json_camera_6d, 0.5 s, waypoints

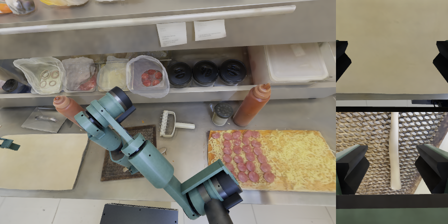R -137 196 558, 8 52 85, 41 76 -50, 48. L -680 153 576, 6 52 85, 100 1 -8, 75. Camera 624, -8 -52 -85
{"right": {"position": [-0.137, 0.196, 0.558], "rotation": [0.907, -0.391, 0.156, 0.414, 0.760, -0.501], "gripper": 0.048}, "left": {"position": [-0.680, 0.153, 0.576], "rotation": [0.054, -0.855, 0.516, 0.997, 0.014, -0.081], "gripper": 0.075}}

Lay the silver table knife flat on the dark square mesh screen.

{"right": {"position": [-0.131, 0.194, 0.556], "rotation": [0.907, -0.391, 0.157, 0.414, 0.759, -0.502], "gripper": 0.051}, "left": {"position": [-0.682, 0.151, 0.575], "rotation": [0.054, -0.855, 0.515, 0.997, 0.014, -0.081], "gripper": 0.075}}
